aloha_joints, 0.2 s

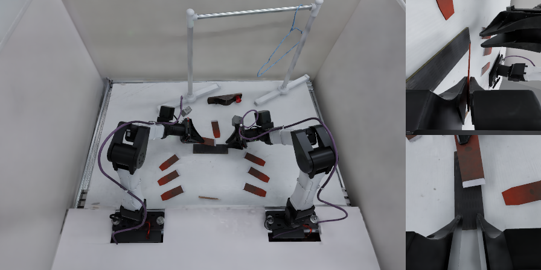R joints 15 109 53 5 -63 -43, 327 -67 52, 3 94 -35, 99 -7 -10, 20. L joints -15 114 61 2 58 -35, 338 55 70, 10 -91 -41, -9 -42 90, 2. Camera -162 53 978, 50 -1 -87, -1 -100 0
[-0.263, 1.995, 1.060, 0.039, 1.017, -0.614, 0.02, 0.266, 1.896, 0.920, 0.090, -1.105, -0.743, 0.23]

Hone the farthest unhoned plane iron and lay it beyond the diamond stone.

[-0.275, 2.030, 1.112, -0.083, 0.977, -0.621, 0.00, 0.297, 1.906, 0.937, 0.023, -1.042, -0.871, 0.23]
